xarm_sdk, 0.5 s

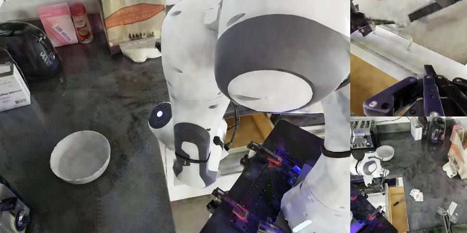R 323 -4 -49, -19 -37 -91, 35 84 -41, 0. Camera 115 420 715, 40 -52 -75, -80 -61 0
arm.set_servo_cartesian([323.1, -4.2, -49.3, -155.5, -1.8, 156.8])
arm.set_gripper_position(0)

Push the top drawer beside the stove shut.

arm.set_servo_cartesian([383.1, -49.7, -72.0, -151.7, 13.5, 154.0])
arm.set_gripper_position(3)
